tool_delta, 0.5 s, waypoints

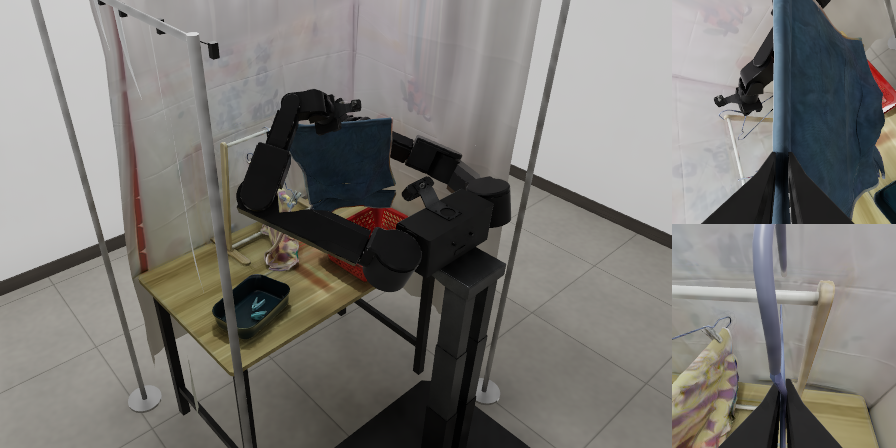R -29 927 1969, -70 33 63, 67 0 74, 4. L -1 719 1560, 33 63 70, 15 70 -70, 9. Base. Camera 1343, 0 56 83, 100 0 0

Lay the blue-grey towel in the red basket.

R496488500502500499496 L502499498500500501491 B500500500
